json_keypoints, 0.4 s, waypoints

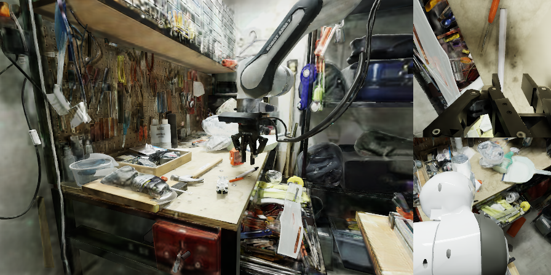R 495 -195 45, 0 0 -100, 97 -26 0, 33. Camera 297 484 252, 47 -87 -17, -88 -47 -1
{"arm": {"points": [495.0, -194.8, 165.5, 469.5, -187.7, 45.5, 520.6, -201.5, 45.5]}}

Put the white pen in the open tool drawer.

{"arm": {"points": [490.8, -194.1, 121.4, 465.2, -186.4, 1.5, 516.3, -199.6, 1.3]}}
